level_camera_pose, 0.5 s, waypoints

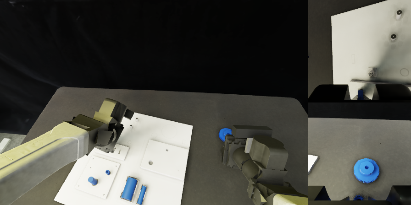R 249 546 210, 5 59 81, 100 0 -6, 35. L -197 533 231, -20 87 45, 88 36 -30, 7. Camera 569, -2 78 63, 100 3 0
R562636303505559581600500494035 L451633308480587545588536470007

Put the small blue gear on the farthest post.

R562636303504559581600500494035 L450634307502591542594512469000
